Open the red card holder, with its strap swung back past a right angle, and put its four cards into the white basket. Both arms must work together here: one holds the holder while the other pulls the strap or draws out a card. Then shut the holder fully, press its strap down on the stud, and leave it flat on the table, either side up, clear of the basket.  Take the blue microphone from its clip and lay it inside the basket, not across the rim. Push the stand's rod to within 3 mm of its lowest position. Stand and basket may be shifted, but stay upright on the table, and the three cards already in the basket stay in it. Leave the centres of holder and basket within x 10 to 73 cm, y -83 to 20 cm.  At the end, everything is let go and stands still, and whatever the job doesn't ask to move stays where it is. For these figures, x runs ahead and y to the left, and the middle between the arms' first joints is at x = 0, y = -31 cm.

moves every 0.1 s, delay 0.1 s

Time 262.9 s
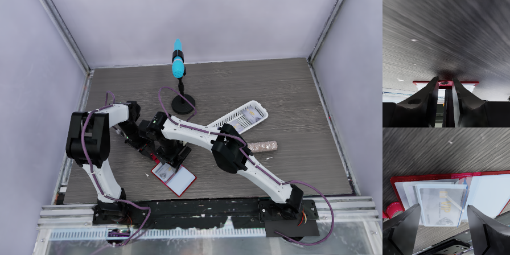C559 R466734345514599494577486437059 L446737358524594478567500574020

hold
hold
hold
R500502500
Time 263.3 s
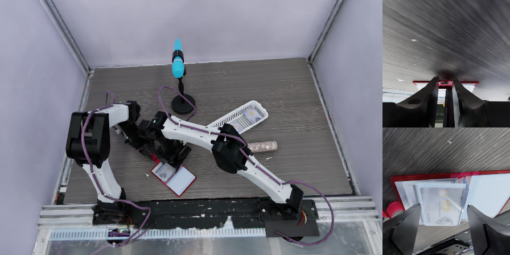C559 R466733345514599495577486437059 L446737358524594478567500574020

R499502500
R499502499
R500503500
R501504499
R501503500499500500509
R501502499499500500509
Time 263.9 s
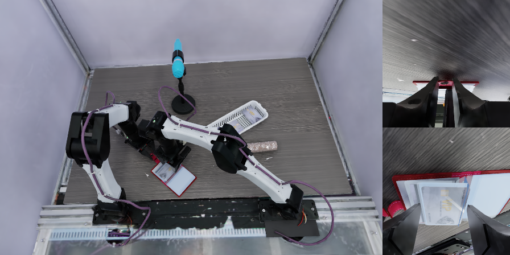C559 R466733346514599495577486437061 L446737358524594478567500574020

R501502499499500500508
R500502498
R501502498
R500502499
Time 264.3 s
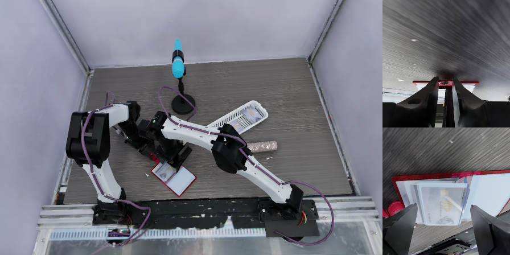C559 R466734345514599494577486437068 L446737358524594478567500574020

R500502499500500500508
R499500499500499501508
R499500500500499501506
hold
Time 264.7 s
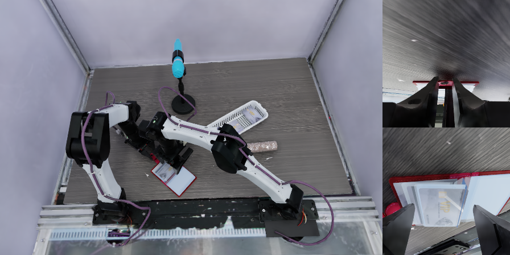C559 R466734345514599494577485437076 L446737358524594478567500574020

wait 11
R500496499500500500505
R500492499500500500505
R500485500500500500508
R499478502501500501505
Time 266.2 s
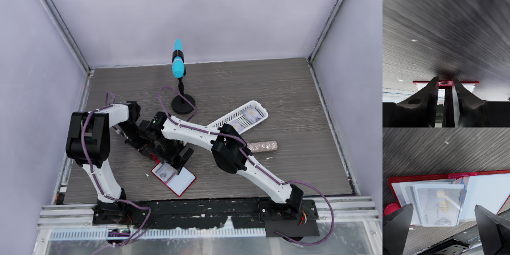C559 R466734345515599493577485437081 L446737358524594478567500574020

R500472501503500505496
R503472499505499507494
R506474498508499511487
R499466502513500519492
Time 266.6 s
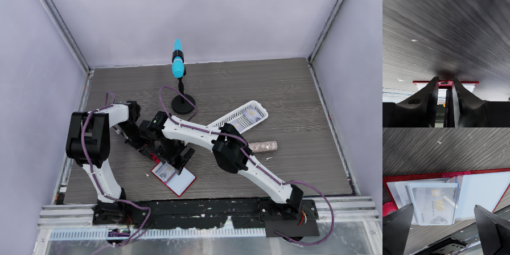C559 R469733344515599493576484437076 L446737358525594478567500574020

R496463506516500523485
R498467506516500522490
R495476506517500522484
R494482506518500523490
